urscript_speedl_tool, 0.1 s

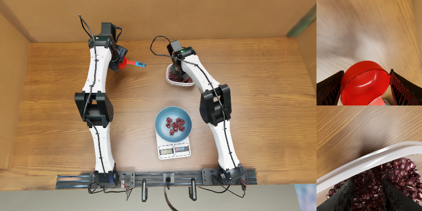R 115 860 490, 13 96 25, 85 2 -52, 38. L -201 779 512, 3 95 32, 44 -30 85, 64. Camera 903, -1 94 34, 100 1 0

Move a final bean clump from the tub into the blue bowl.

speedl(in_tool([-0.002, 0.003, 0.010, -0.02, -0.01, 0.04]), a=5) # right
rq_move(173) # right
speedl(in_tool([0.000, 0.000, 0.000, 0.00, 0.00, 0.00]), a=5) # left
rq_move(90) # left
